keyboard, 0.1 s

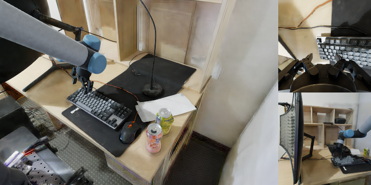R -322 551 693, -41 91 0, 72 32 -61, 85. Camera 623, 0 64 77, 100 0 0

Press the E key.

> a2 w1
